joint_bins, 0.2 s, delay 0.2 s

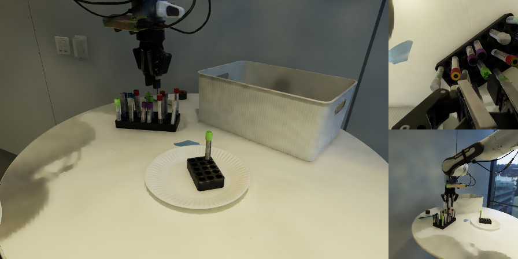R joints 6 2 -3 -110 -1 113 24, 566 28 138, -1 0 -100, 35 94 -1, 30. Camera -57 -355 346, 83 34 -44, 39 -92 3

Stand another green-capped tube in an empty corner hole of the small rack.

128 129 128 127 128 131 128 86
